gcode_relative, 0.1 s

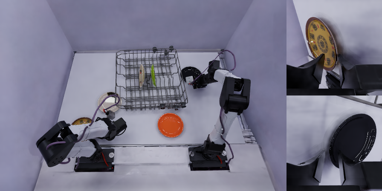R 456 -314 24, 33 47 -82, 88 16 45, 33. L 132 334 26, 50 59 -63, -12 -67 -73, 32. Camera -174 53 953, 50 -1 -87, -2 -100 0

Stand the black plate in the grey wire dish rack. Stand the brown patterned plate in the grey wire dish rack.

T1 G91 G1 X0.1 Y-0.1 Z-0.5 A-0.1 B0.4 C0.1 S15.9
T2 G91 G1 X-0.2 Y0.8 Z-1.7 A0.3 B0.0 C0.2 S16.2
